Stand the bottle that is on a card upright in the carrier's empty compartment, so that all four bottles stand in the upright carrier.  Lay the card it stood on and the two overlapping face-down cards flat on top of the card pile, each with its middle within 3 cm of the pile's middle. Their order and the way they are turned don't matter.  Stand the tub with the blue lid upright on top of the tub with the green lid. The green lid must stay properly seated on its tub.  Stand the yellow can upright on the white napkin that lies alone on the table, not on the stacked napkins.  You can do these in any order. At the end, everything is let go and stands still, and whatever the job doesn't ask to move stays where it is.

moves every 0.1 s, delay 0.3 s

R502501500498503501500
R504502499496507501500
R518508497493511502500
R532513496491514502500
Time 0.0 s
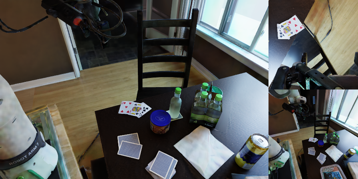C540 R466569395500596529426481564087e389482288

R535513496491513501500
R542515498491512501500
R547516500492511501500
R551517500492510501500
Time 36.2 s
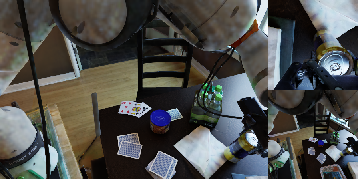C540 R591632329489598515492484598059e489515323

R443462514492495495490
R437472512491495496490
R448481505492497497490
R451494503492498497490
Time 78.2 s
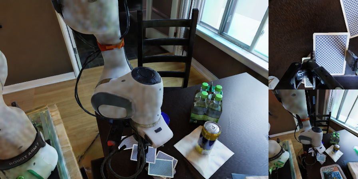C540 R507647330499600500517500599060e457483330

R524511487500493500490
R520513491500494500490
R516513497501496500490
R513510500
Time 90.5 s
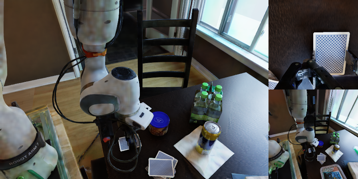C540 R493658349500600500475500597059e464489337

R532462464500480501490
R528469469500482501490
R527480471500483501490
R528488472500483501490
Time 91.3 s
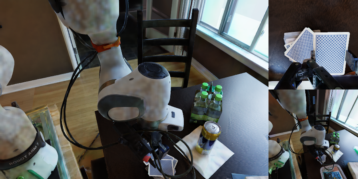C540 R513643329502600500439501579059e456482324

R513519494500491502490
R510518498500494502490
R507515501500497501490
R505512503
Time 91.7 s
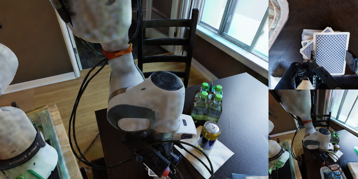C540 R518646322501600500429501571059e461484320

R504510504
R504509504
R504507504
R503506504
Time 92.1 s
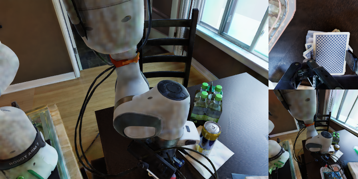C540 R520651321499600499427500568059e466488320

R503505504
R502503504
R502501504
R502499504
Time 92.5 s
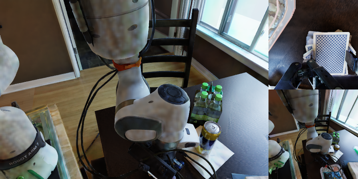C540 R520654321499600499427500568059e469490320

R502498504
R502498504
R502498504
R501498503
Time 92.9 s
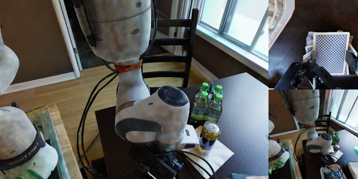C540 R521655321499600499427500568059e470491320

R500498502
hold
hold
hold
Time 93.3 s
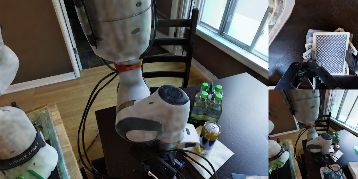C540 R521655322500600500426500568059e470491320

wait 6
R499499500500501500514
R499499500500501500511
R499499500500501500512
hold
hold
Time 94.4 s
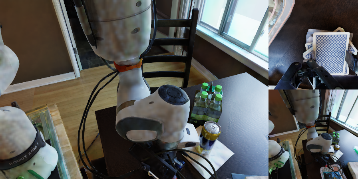C540 R521654322500600500426500568064e470491320

hold
R498500500
R498500500
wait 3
R500494501498497501500
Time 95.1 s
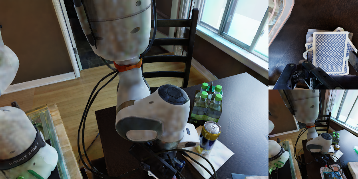C540 R521654322500600500427500568071e469491320

R500489502496494502500
R500480508493489503500
R500472514490485504500
R501465528488482505500
R502461538486480506500
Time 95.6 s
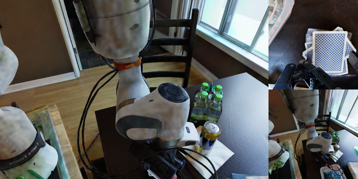C540 R521653322499600498425501567071e468489322

R504459547485479506516
R507459551484479505516
R509464546485481504513
R510469540486483504500
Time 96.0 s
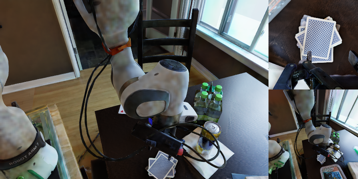C540 R520644332496599488415503552073e460485329

R511475534487485504500
R512480534487485504500
R513484537486485503500
R513488535487486503500
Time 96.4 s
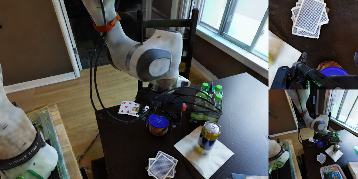C540 R520632349494596474406503533087e452481336

R513498538487486503500
R514507539487486503500
R515514540487486503500
R515515529490490502500
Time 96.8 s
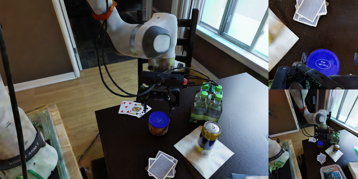C540 R520626359495594465402503520087e450482339

R516520523491492501500
R516522517491493501500
R516523515491493501500
R514522516492493501500
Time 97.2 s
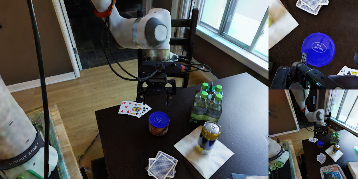C540 R520627371497591458400501509087e452485346

R513519513493494501500
R512518509494496500500
R512516505495497500500
R512516502496498499500
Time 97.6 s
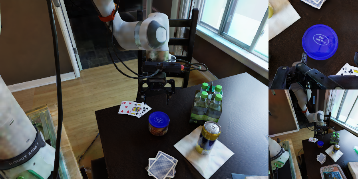C540 R521632375498589454400500503087e456489351

R512516502496498499500
R511516502496498499500
R511517503497498499500
R511515503497498499500
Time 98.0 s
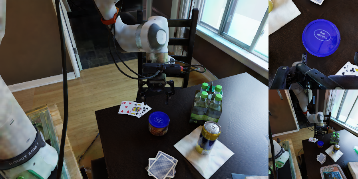C540 R521635377498588452400499502087e458492354

R511513503497498498500
R511510504498498498500
R511509504498498498500
R511509504498498498500
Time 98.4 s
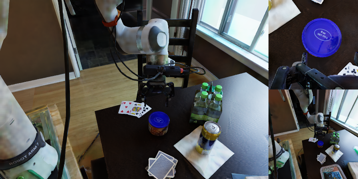C540 R521637376497587452400498502087e458493355

R510509503498498498500
R509509503
R506507502
R504504501
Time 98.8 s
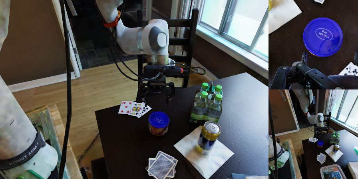C540 R522637377498587451400499501087e459494356

R502501500
hold
R500497499
R499497499
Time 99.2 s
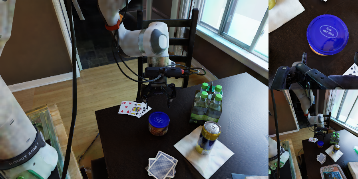C540 R524640378500586450400500500087e460496357

R499497498
R499497498
R499497498
R499498499
R498498499
R498498500
R498498500
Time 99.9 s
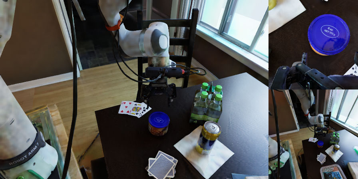C540 R524640378500586450400500500087e461496357

R498498499
R498499499
R498499498
R498500498
R498500498
hold
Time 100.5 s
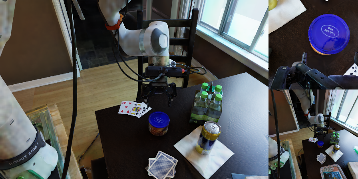C540 R525639378500587450400500500087e460496357

hold
hold
hold
hold
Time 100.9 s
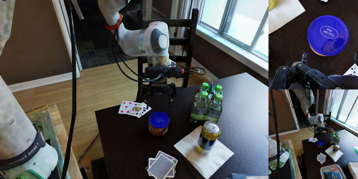C540 R524639377500586450400500500087e460496357

R500508497
R500515493
R500524487
R501530484
R502526488
R503526489
R504524491
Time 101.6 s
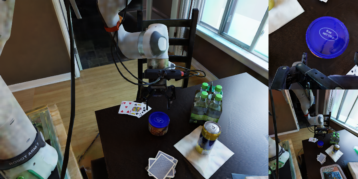C540 R523642375500587450400500500087e461496357

R504520493
R504520492
R503519492
R503519492
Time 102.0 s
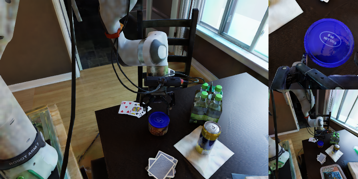C540 R523647372500587450400499499087e462498358

R503516494
R503516494
R503515494
R504516494
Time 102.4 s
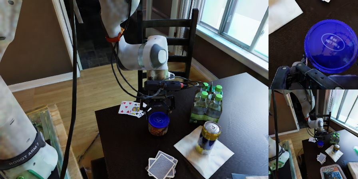C540 R523650369500587450400500499087e463500359

R503517493
R503516495
R503513496
R504511498
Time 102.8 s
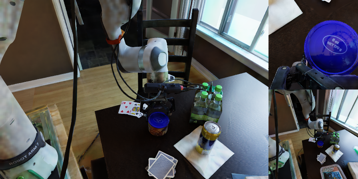C540 R523652368500587450400500499087e464500359

R504509499
R504509499
R504509499
R504508500
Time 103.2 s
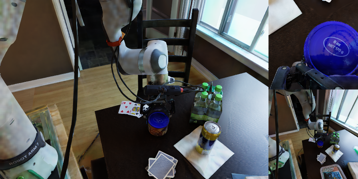C540 R523653367500587450400500499087e465501359

R503506501500501500482
R503504503500501500482
R503502504500500500485
R502502503500500500485
R502502503500500500485
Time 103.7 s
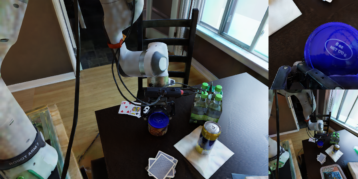C540 R523655366500587450400500500085e466502359

R502502503
R502502502
R501502502
R501502502
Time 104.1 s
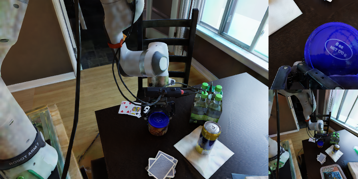C540 R523655366500587450400500500085e466502359

R501502502
R501502501
R501502501
R501502501
R501502501
R501502501
R501502501
R501502501
R501502501
R501502501
R501502501
R501502501
R501502501
R501491502
R502480504
R510466515500499500490
R515454523499497501490
R519453530499494501490
R520458534499491502490
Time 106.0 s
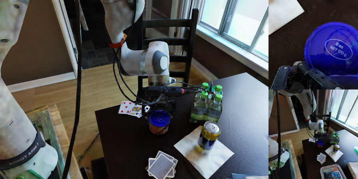C540 R526654369501587451400501500084e466502359

R519466535499490503490
R511475523498492504490
R512481523498492504490
R515486526498491504490
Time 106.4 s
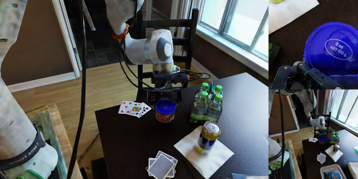C540 R534645380506587452400503494084e465502359

R519487532497490504490
R514488525497492503490
R515486528497492503490
R517483530497491503490
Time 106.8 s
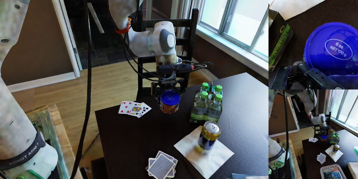C540 R538642387508587452401503488084e466504361

R520479534497490503490
R515480526498492503490
R515477526497492503490
R516475527497491504490
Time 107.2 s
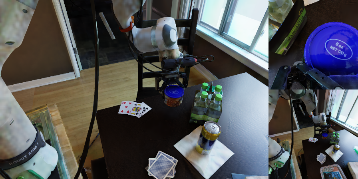C540 R545640396512587453402503481084e467508364

R519471532497490504490
R513475525498492503490
R517468531498491503490
R522460536497489503490
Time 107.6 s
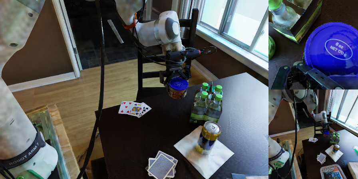C540 R551636404515587453403503475084e468512366

R529458535497487503490
R534461532498486503490
R536467526498486503490
R540479512497485503490
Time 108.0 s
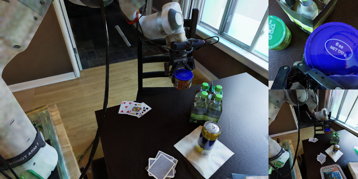C540 R558629413518587454405503468084e469516368

R544489501497485503490
R548495493497484503490
R535496493497488502490
R534499492498487502490
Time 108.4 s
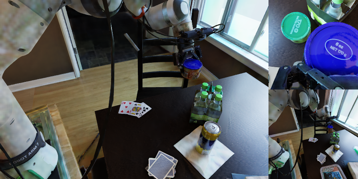C540 R570621420524587457410503456084e472523370

R534502492498486501490
R538504489499484501490
R529501492499487500490
R528506491499488500490
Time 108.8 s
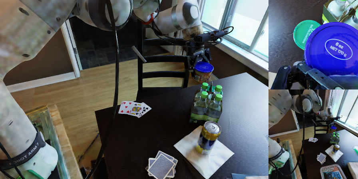C540 R580624415526587458414501449084e476529368

R526508493498489500490
R525510494498489501490
R520506497498491501490
R516506501499492500490
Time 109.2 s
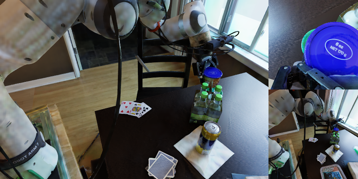C540 R590629410530587461419501441084e480534366

R511504504499494500490
R508503506499494500490
R507501506498494500490
R506499505498495500490
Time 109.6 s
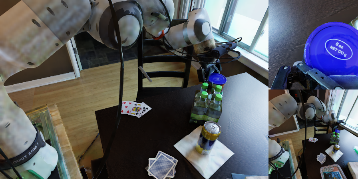C540 R594635407530587462421500439084e482539365

R506498503498495500490
R505495503499495500490
R504495503499495500490
R503497502499495500490
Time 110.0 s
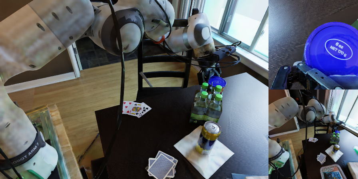C540 R595639407531587462421500438085e483543365

R503498503499495500490
R503500503499495500490
R503500503499495500490
R503501503499495500490
R503501503499495500490
R503501503499495500490
R503501503499495500490
R503501503499495500490
R502501503499496500490
R501501503499497500490
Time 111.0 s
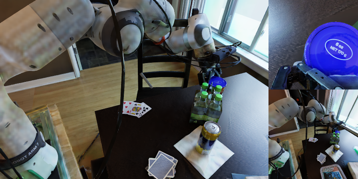C540 R595639407531587462422500438084e483544365

R500501502
R499501502
R499501502
R498501502
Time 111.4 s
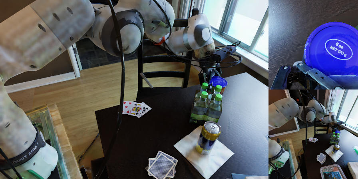C540 R596639407532587462424500435085e483544365

R498501502
R498501502
R498501502
R498501502
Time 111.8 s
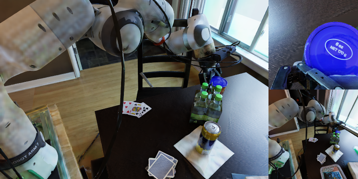C540 R597639407533586461424500435085e483544365

R498501502501500501514
R498501502
R498501502
hold
R500495499
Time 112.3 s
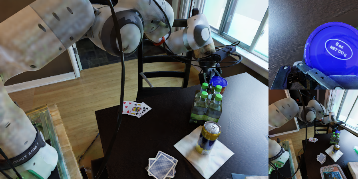C540 R596639408533586462424500434088e483544365

R500495498
R500494498
R501494498
R500495498
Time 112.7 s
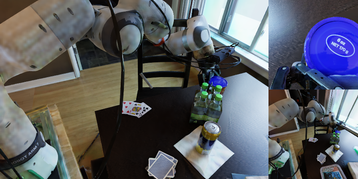C540 R596640408533587463425500434087e483545365

R500495498
R498496499
R497496500
R495496502
R494496503
R491495506
R489494509
R486490512
R483488514
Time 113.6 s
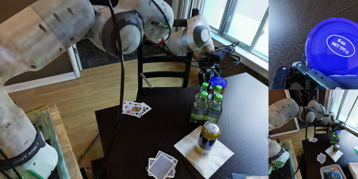C540 R596640409533587463425500434087e483545366

R480479516
R478472517
R476461516
R474454515499503501500
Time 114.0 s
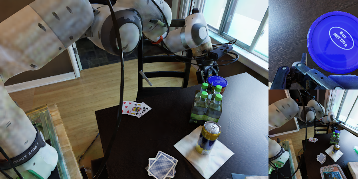C540 R594638413534587463426500433087e481543367

R473448513499503501500
R473444511499503501500
R475450507499503501500
R478458504499503502500
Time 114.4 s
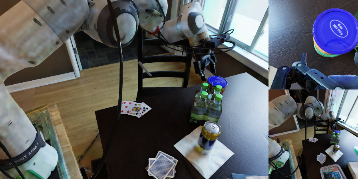C540 R591625419534586463426501433087e479538369

R482475499499502502500
R485490496
R488500495
R489503495
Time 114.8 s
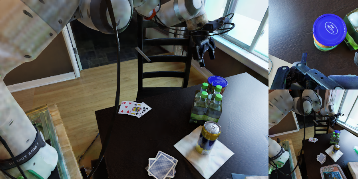C540 R587612423534586463425501434087e476531370

R490502496
R491501496
R491500497
R493499498
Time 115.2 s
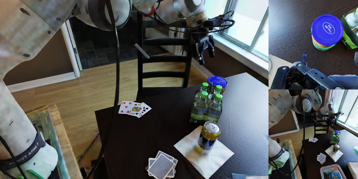C540 R586610423533587463425501434087e475529370

R496498499
R498499499
hold
hold
